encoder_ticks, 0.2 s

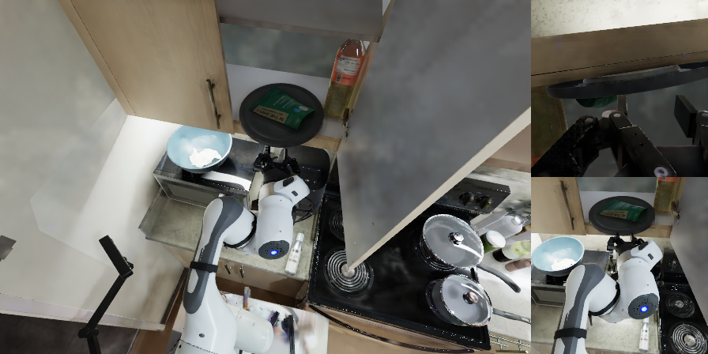R joints -7 -50 1 -140 53 163 -44, 479 -46 676, 97 13 -20, -10 99 14, 49. Camera -28 -106 1320, 53 10 -84, 19 -98 0
1969,1476,2064,451,2648,3898,1547,49

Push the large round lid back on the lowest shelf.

2076,1481,2000,429,2677,3983,1385,48
